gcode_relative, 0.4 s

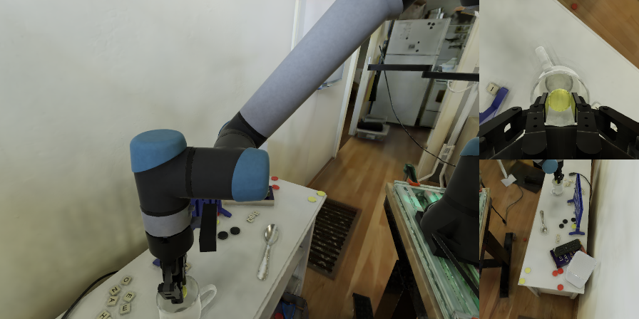R 535 306 117, -1 0 -100, -42 91 1, 29. Camera 323 548 525, 32 -85 -42, -93 -36 1

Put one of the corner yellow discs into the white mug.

G91 G1 X-0.5 Y-0.3 Z-2.5 A0.0 B0.0 C0.0 S0.4
